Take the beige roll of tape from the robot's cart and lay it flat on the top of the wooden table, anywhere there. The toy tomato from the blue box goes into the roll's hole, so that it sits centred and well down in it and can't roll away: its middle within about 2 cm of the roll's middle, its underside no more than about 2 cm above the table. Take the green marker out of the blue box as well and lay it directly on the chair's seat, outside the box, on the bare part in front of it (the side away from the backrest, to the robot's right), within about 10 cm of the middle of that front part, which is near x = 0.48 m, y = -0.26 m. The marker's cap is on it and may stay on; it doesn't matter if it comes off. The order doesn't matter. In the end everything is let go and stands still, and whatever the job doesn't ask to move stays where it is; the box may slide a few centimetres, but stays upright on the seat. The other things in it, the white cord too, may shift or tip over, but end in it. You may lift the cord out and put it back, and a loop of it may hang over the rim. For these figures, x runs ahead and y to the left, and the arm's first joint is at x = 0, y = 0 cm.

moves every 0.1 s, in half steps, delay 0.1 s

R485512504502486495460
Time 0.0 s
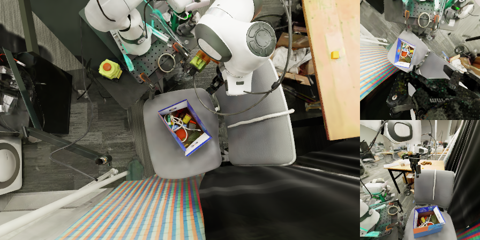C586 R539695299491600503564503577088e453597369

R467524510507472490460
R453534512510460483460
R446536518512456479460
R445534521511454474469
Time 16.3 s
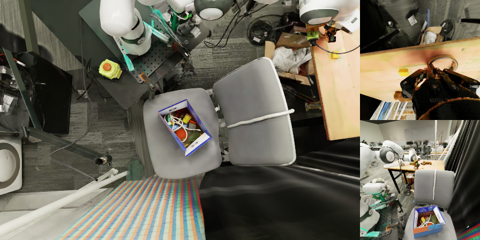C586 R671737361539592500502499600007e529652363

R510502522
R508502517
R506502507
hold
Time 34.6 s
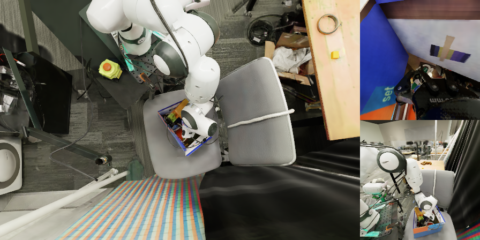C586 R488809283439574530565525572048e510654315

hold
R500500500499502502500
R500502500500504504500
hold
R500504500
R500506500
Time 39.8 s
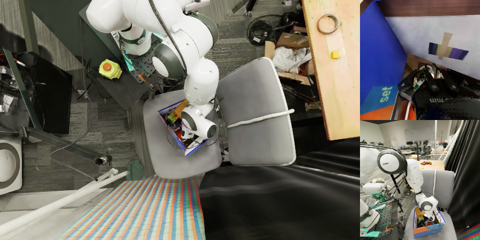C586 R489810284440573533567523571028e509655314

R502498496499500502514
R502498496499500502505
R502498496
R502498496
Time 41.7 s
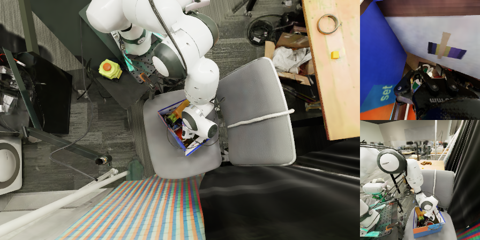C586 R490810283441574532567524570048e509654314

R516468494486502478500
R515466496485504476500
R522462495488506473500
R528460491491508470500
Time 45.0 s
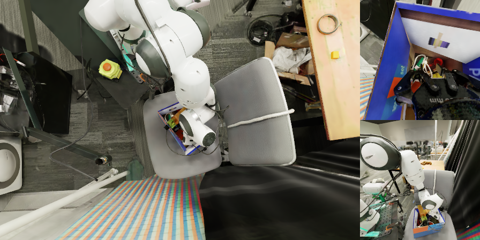C586 R499802277459584535574509567048e501645311

R464520521491496516500
R472516509490496513500
R474516504489494515500
R473514501491494516500
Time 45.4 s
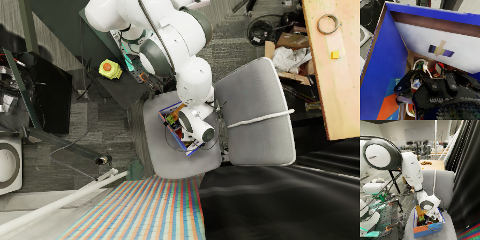C586 R496804282455582535573512567048e503646312

R475512498492494514500
R476512496492494514500
R476514496491494516500
R481512494492494514500
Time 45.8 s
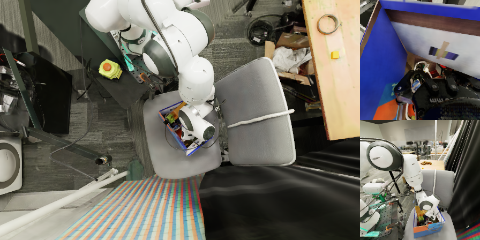C586 R494806283452581534572515568048e505648313

R481514494492494514500
R481514494494494515500
R482510492492494514500
R485506489492496512500
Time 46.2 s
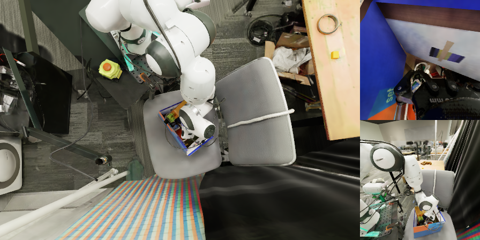C586 R493808284449579533571517568048e506650313

R488502488493496510500
R490500489493496510500
R490498489493496510500
R490498489493496510500
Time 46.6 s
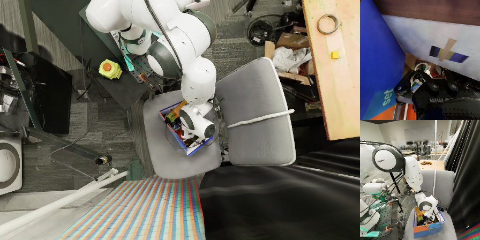C586 R492809284448579532570518569048e507651313

R491498491494498508500
R494498493496498505500
R495498496
hold
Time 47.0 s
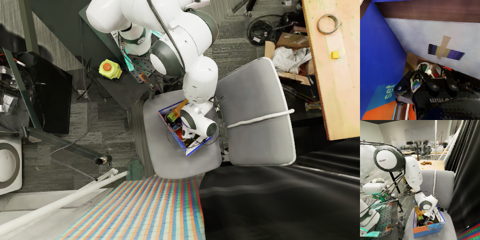C586 R491809283444578529569523569048e508652314

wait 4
R500502500
R498504499
R498508499
R498510499
R496514498502500501500
R496516498
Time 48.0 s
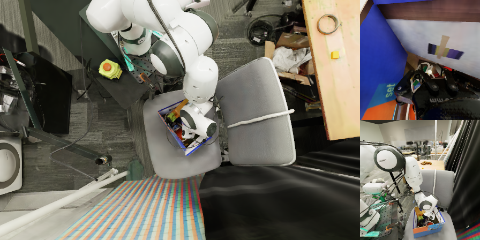C586 R491809282444578529568523569048e508652314

R497516497
R497516497
R499512497
R499508497
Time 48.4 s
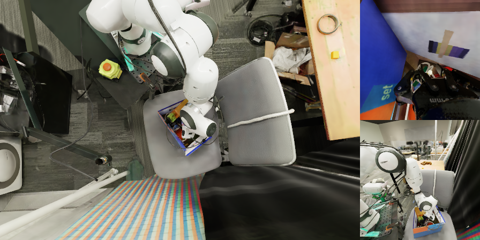C586 R490811283443577529568524570048e509653314

R500506496
R502504496
R501504498
hold
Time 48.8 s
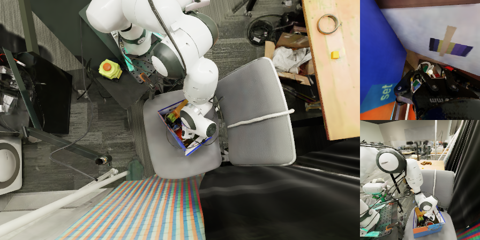C586 R490811282443577529568524569048e509654314

hold
hold
R502502501500500500460
R502502501500500500460
R501502503500500500460
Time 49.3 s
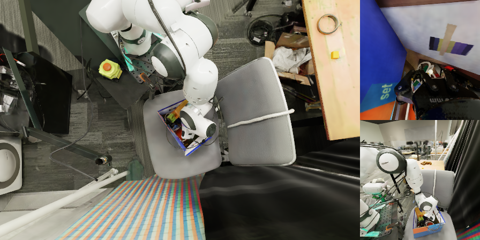C586 R490811282443577529568524569045e509654314

R501500503500500500466
R501500503500500500475
R503500503500500500476
R503500503500500500476
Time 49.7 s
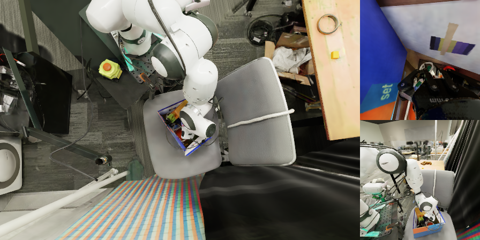C586 R490812282443577529568524569024e509654313

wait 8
R502496501
R503492499
R504486500
R504482500
R507478499499500497490
R508474497
R506470496499502497490
R505466498497504497490
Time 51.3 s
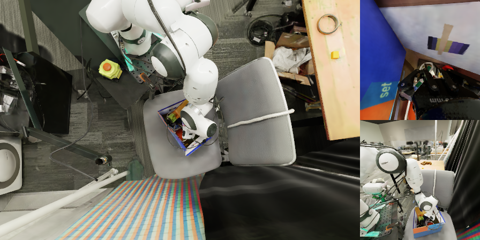C586 R491811282444577529568523569023e509654314

R505462498498504495490
R504458500498506495490
R504456502499508493490
R503456503499510493490
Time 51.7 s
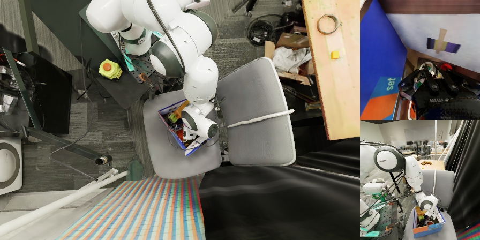C586 R493809281445579529569523569021e508651314

R505454504500510491490
R506454507500510491490
R505462509500510491490
R501470512501508494490
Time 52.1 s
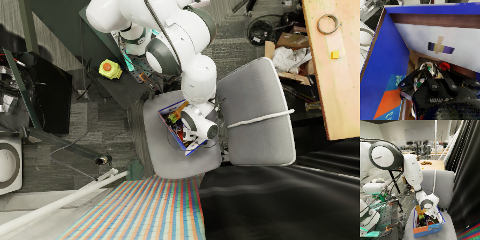C586 R494805280448580529571522567021e506648314

R499476513501508494490
R499482513502506496490
R500484511502506496490
R500484511500506496490
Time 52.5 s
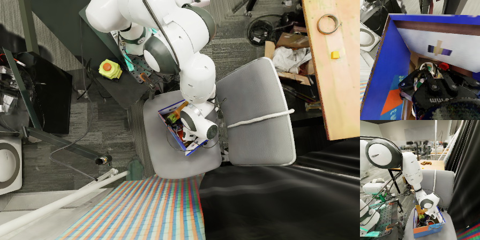C586 R494803280448580529572522566021e505646314

R499486508500504496490
R498488504
R498492499
hold
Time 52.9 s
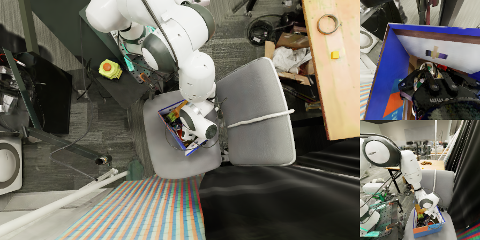C586 R494801282450581531574521564021e504644315

R498504495
R498506495
R498506495
R500506496
